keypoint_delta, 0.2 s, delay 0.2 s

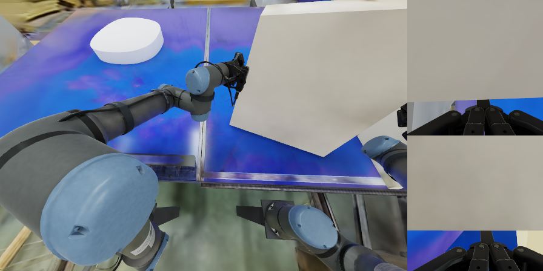R 670 351 319, 2 26 97, -2 -97 26, 0. L 170 372 541, 66 33 67, -13 94 -32, 0. Camera 749, -2 88 47, 100 3 0

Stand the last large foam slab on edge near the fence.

R515499488507499500507499500 L528497506507503490509495493
